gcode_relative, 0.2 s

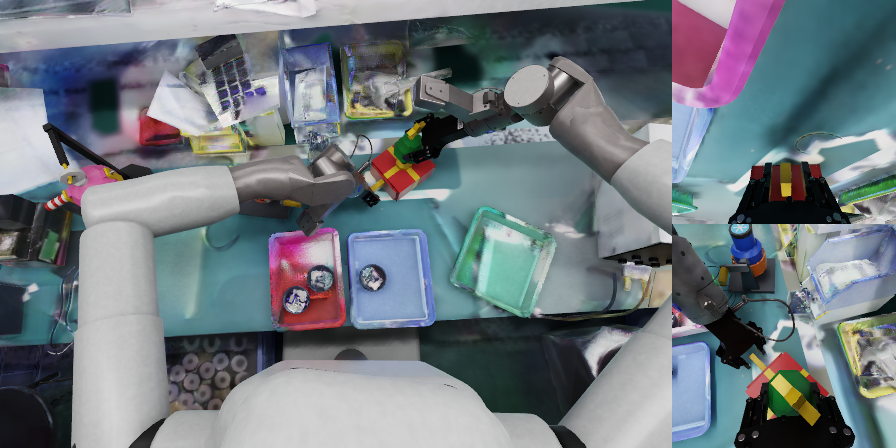R 505 -127 155, 8 63 -77, 99 -12 1, 50. L 445 -45 35, 23 -31 -92, 79 61 0, 35. Camera 138 3 855, 27 4 -96, 1 -100 -4

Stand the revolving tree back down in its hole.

T1 G91 G1 X0.0 Y0.3 Z-2.7 A0.0 B0.0 C0.0 S7.1
T2 G91 G1 X0.0 Y0.0 Z0.0 A0.0 B0.0 C0.0 S35.1
